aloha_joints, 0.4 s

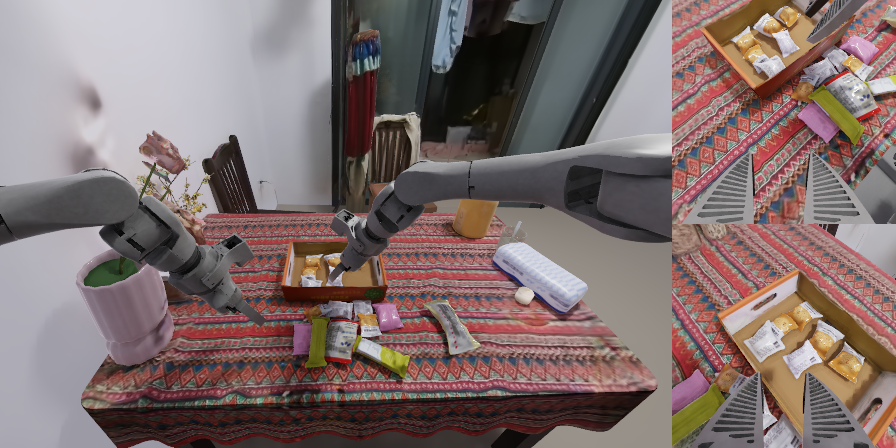R joints 39 -30 -107 -86 95 -45 -9, 621 9 110, 34 32 -88, 77 -64 6, 56. L joints -27 80 86 -125 -94 63 12, 466 225 130, 27 -23 -94, -65 -76 0, 70. Base. Camera 49 23 677, 82 -1 -57, 0 -100 0
[-0.469, 1.391, 1.503, -2.188, -1.640, 1.096, 0.210, 0.58, 0.676, -0.530, -1.860, -1.504, 1.654, -0.778, -0.164, 0.47, 0.000, 0.000, 0.000]

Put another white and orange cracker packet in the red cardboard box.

[-0.469, 1.391, 1.503, -2.188, -1.640, 1.096, 0.210, 0.59, 0.820, -0.457, -2.010, -1.572, 1.331, -0.840, 0.228, 0.47, 0.000, 0.000, 0.000]
